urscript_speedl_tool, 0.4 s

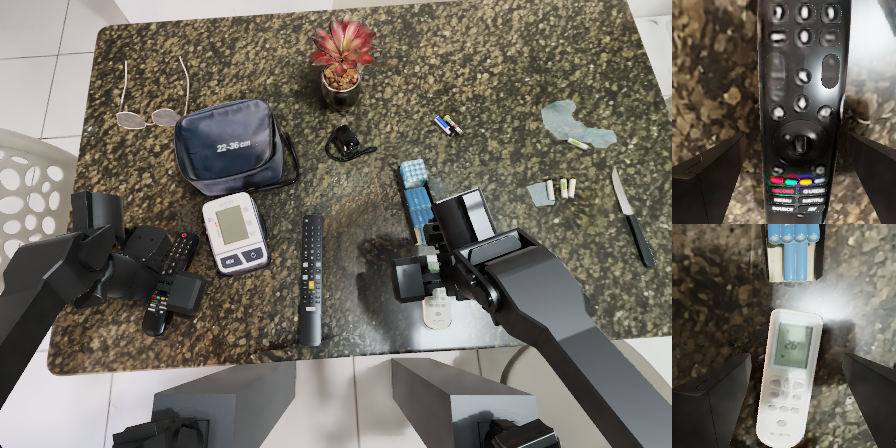R 161 583 90, -1 98 21, 99 -2 14, 58. L -312 626 65, 0 100 -1, 98 -1 -22, 65. Camera 655, -2 96 28, 100 2 0

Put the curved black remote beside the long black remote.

speedl(in_tool([-0.055, 0.185, -0.040, 0.13, -0.21, -0.97]), a=5) # right
rq_move(65) # right
speedl(in_tool([-0.001, -0.004, 0.007, -0.01, 0.00, 0.01]), a=5) # left
rq_move(182) # left
